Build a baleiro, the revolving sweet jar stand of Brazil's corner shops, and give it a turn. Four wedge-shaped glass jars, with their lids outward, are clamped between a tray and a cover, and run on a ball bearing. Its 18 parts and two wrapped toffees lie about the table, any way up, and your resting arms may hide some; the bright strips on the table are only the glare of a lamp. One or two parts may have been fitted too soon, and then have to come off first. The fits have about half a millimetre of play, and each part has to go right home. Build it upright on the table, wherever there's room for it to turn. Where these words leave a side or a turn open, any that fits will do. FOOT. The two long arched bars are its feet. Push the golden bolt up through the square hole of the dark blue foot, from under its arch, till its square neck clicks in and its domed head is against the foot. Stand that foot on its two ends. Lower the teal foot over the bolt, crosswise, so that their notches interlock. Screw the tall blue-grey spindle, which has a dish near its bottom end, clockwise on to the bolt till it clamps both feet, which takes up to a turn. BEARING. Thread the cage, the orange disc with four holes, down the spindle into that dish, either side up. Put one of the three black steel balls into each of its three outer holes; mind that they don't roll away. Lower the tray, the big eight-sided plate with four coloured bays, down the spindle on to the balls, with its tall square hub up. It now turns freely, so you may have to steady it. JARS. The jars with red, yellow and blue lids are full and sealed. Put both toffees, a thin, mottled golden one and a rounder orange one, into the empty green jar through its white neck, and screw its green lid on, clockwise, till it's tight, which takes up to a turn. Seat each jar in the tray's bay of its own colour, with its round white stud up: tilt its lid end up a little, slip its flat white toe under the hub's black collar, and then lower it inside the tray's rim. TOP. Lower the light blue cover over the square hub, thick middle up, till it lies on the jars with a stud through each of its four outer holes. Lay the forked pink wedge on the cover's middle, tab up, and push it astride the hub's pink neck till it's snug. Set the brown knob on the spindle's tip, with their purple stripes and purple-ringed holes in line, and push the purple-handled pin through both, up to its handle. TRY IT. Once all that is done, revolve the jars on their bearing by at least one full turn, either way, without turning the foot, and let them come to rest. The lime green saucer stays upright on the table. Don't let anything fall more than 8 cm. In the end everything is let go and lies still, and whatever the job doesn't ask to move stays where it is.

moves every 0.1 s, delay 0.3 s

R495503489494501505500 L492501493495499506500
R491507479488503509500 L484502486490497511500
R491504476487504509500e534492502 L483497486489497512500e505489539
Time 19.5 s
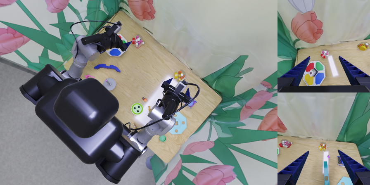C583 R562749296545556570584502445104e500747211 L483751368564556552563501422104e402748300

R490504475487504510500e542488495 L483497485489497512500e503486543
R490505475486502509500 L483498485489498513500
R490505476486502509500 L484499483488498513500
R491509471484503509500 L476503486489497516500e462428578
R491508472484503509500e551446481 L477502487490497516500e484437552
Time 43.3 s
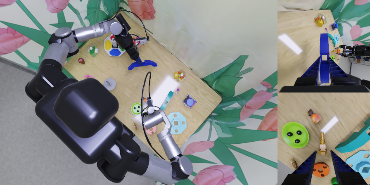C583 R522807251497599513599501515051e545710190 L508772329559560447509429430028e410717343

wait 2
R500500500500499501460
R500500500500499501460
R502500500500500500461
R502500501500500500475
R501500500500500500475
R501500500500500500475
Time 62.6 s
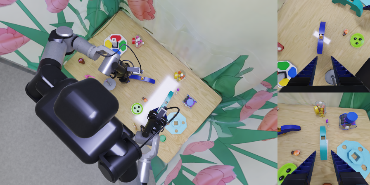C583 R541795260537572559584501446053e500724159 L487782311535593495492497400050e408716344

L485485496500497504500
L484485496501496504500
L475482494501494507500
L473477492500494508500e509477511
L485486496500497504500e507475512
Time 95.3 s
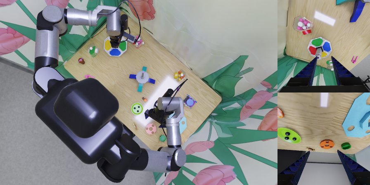C583 R524795236475590466583503445098e541721202 L467774365501600500475501403051e408687354

R501502496 L494506508499494500500
L496508507500494500500
Re510486504 L494508507500495500500
Re512483505 L495507506500496500500
R503500499 L496506505500496500500
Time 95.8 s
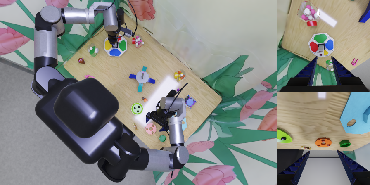C583 R525797231471587459582500443098e544718204 L462777371500600500490500401051e406688354

L496505505500497500500
L496505504500497500500
Re510483506 L497505504
Re511480507 L497505504500497500500
R503500498 L497504504
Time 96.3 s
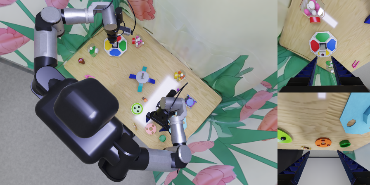C583 R525797231471586459582501443098e546714205 L460780373501600500495500400051e405689354

L498502502
hold
hold
hold
hold
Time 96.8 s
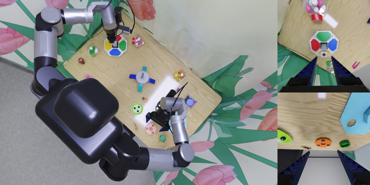C583 R525797231471586459583500444098e548711206 L460781374501600500497500400051e405690354

hold
hold
hold
R497508496
R495515493
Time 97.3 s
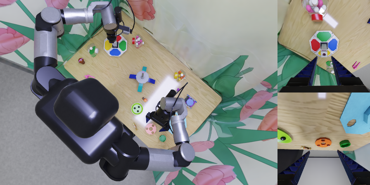C583 R525797231471586459582500443098e548711206 L459781375501600500497500400051e405690354

R494514491
R494512493
R495511495e501499502
R495510495e502498503
R499505496
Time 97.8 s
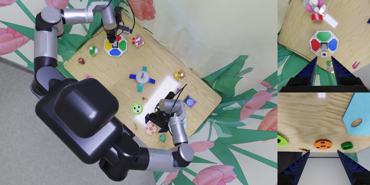C583 R523803228471587459582500443098e548712205 L459781375501600500497500400051e405690354

R499505497
R499505498
R498506497
R497506497
R497506497
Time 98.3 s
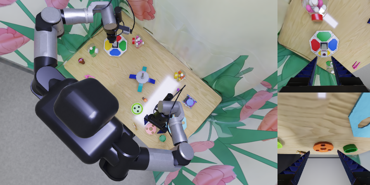C583 R523805227471587459582500443098e548712205 L459781375501600500497500400051e405690354

R497504498
R498502499
hold
hold
hold
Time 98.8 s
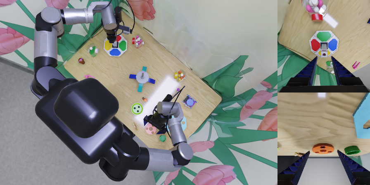C583 R522807226471587459582500443098e547713205 L459781375501600500497500400051e405690354

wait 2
R500500500500500500460
R500500500500500500460
R500500500500500500460
R500500500500500500460
R500500500500500500460
R500500500500500500460
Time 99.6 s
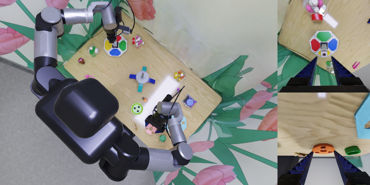C583 R522807226471587459582500443073e547713205 L459781375501600500497500400051e405690354

R500485500
R500470500
R501459508500503500490
R499455514500505500490
R499452521501507500490
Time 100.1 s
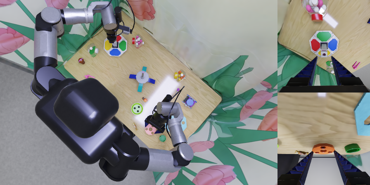C583 R521800226470586458582500442073e549709204 L459781375501600500497500400051e405690354

R498450526501509500490
R498449528501511499490e510471508
R498449528501511499490e510468509
R499450527501510499490
R499450526501510499490
